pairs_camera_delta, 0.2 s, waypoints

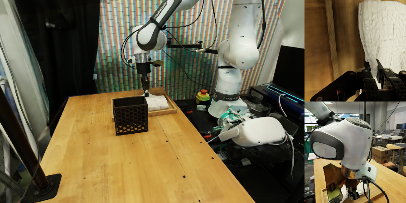R -32 -39 864, 10 97 21, 19 19 -96, 10. Camera 434, 0 -88 -48

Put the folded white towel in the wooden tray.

position x=-6 y=+12 z=+12 rotation rx=-0.5 ry=-0.8 rz=+1.6 grip=-10
